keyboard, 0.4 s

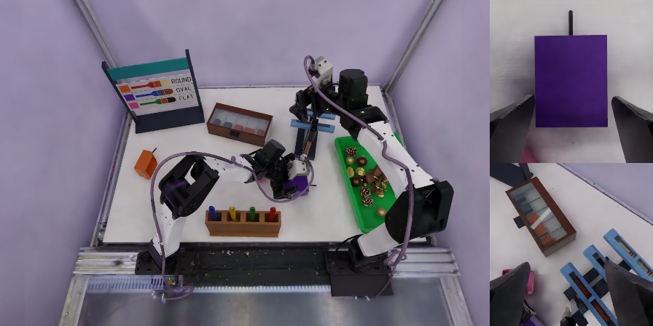R 161 679 593, -60 38 71, 76 -1 65, 83. L 139 937 426, 76 65 1, 1 -1 -100, 87. Camera 973, -2 88 48, 100 3 0

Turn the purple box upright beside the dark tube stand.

L> f1
